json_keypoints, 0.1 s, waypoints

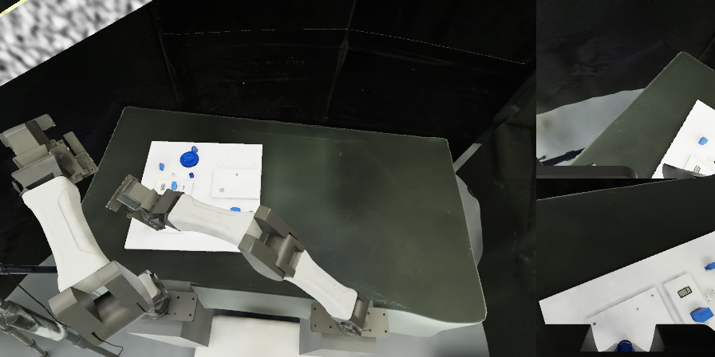R 224 292 56, 34 53 -78, 92 -37 15, 13. L 240 456 234, 55 48 -68, 66 -75 1, 72. Camera -118 -25 899, 51 2 -86, 7 -100 3
{"right": {"points": [183.1, 228.8, 149.7, 209.0, 298.2, 53.9, 239.1, 286.1, 58.9]}, "left": {"points": [173.6, 398.5, 315.4, 270.3, 421.6, 233.8, 209.3, 490.8, 233.2]}}

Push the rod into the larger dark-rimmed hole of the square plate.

{"right": {"points": [185.5, 220.2, 147.8, 214.9, 292.7, 56.2, 233.3, 285.1, 58.3]}, "left": {"points": [173.7, 398.5, 315.5, 271.3, 420.0, 234.1, 209.8, 491.0, 233.5]}}
